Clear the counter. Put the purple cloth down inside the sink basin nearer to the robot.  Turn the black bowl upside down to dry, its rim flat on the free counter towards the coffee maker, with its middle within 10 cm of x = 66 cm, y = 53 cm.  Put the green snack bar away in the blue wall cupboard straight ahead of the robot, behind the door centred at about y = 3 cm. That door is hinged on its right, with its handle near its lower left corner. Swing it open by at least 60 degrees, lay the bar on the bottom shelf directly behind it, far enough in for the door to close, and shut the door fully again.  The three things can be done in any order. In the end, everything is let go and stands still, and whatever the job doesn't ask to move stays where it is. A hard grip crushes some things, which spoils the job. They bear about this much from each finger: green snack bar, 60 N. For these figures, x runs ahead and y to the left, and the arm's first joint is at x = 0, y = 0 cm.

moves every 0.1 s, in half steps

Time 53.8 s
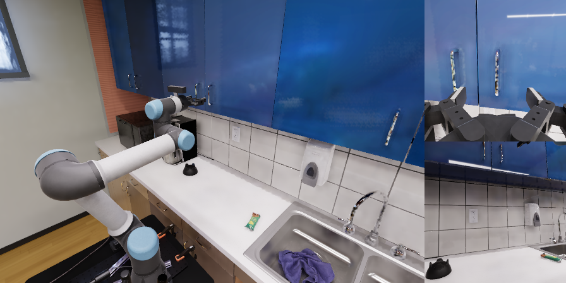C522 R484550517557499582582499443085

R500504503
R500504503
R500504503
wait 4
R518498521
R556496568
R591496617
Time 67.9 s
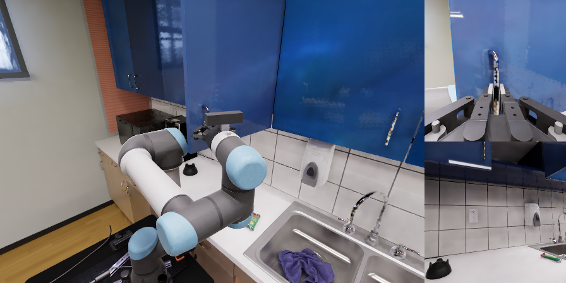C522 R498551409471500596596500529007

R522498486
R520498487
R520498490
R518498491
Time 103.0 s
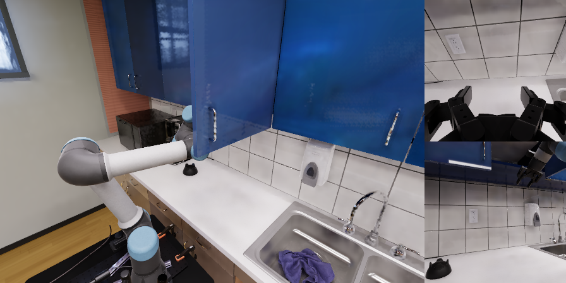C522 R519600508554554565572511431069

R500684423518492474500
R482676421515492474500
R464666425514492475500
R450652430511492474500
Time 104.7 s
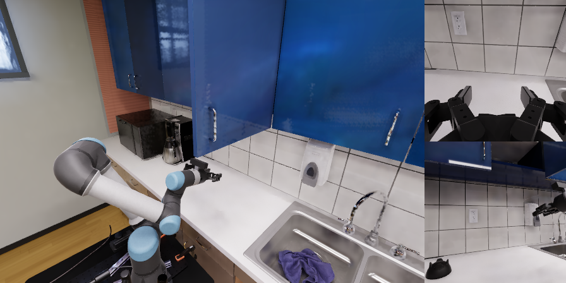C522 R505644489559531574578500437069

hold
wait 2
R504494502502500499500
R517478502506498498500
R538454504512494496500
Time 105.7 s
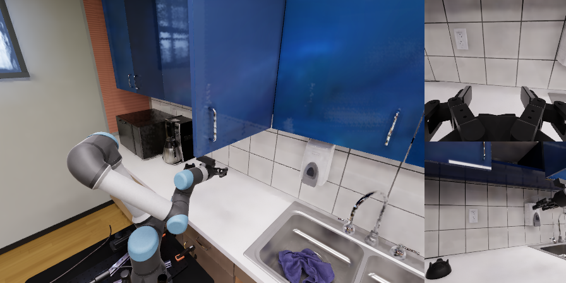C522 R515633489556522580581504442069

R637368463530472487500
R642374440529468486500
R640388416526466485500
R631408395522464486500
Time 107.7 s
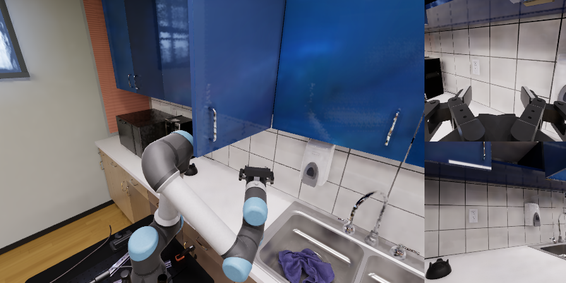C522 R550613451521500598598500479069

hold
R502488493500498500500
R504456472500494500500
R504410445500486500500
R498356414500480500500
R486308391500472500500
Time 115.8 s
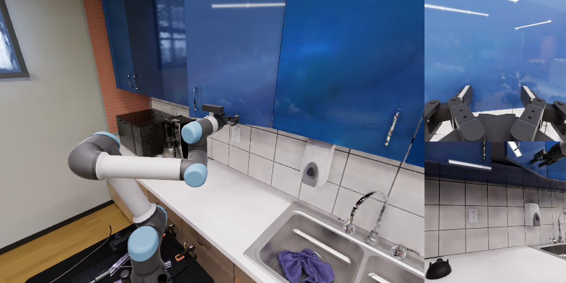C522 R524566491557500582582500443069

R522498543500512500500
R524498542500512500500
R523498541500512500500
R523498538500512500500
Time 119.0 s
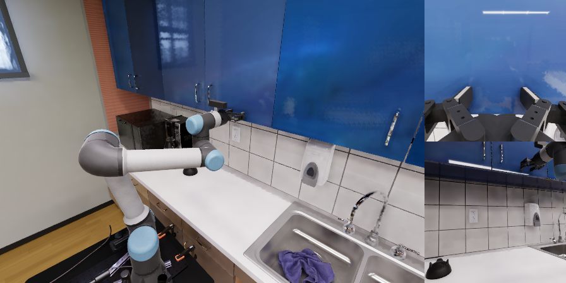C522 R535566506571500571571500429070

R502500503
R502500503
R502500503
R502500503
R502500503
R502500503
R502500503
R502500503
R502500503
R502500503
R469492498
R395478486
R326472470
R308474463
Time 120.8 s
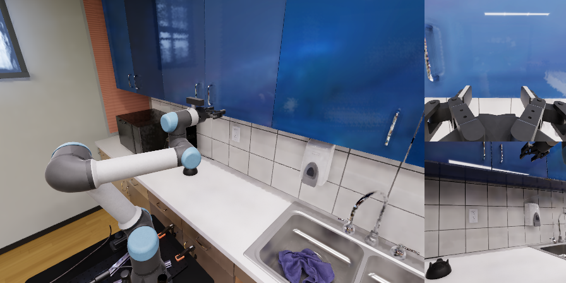C522 R509562501571500571571500429069

R489502498
R496502501
hold
hold
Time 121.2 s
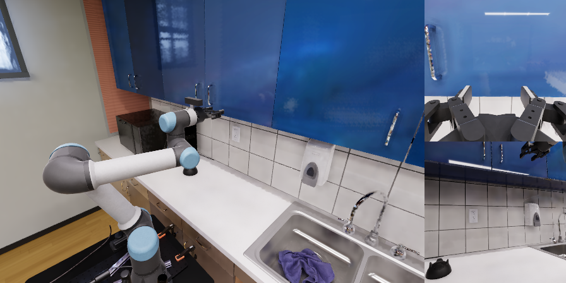C522 R508562501571500571571500429069

hold
hold
hold
hold
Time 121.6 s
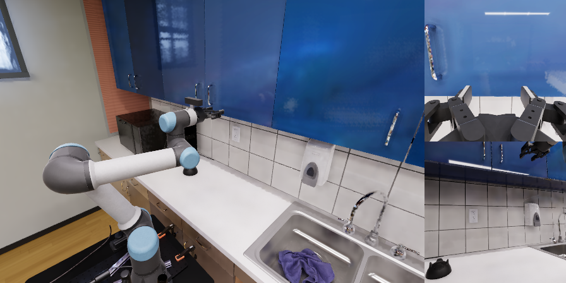C522 R508562501570500571571500430069

hold
hold
hold
hold
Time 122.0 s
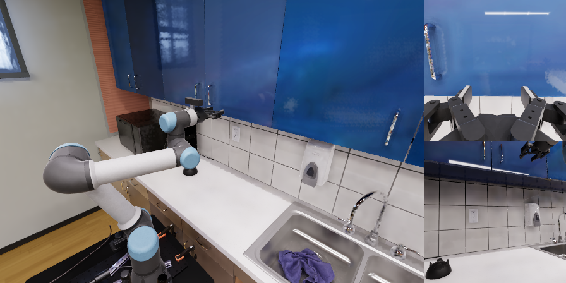C522 R508562501570501571571500430069

hold
hold
hold
hold
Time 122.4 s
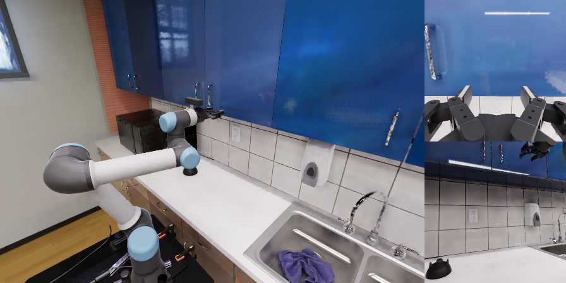C522 R508562501570500571571500430069

done
